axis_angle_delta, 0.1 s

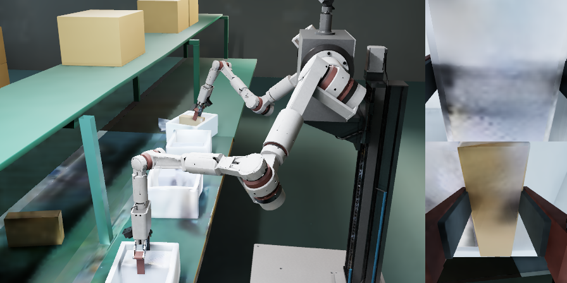R 634 -733 125, 34 -11 -93, 29 96 -1, 40. L 565 562 72, 1 0 -100, 10 -99 0, 78. Base. Camera 207 1670 872, 13 -93 -34, -99 -14 0

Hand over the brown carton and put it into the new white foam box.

right position: -0.1 -0.6 0.0; rotation: -0.56 -0.52 -0.64 0.1; gripper: 0.0
left position: 0.0 0.0 -0.4; rotation: 0.17 0.74 -0.66 0.1
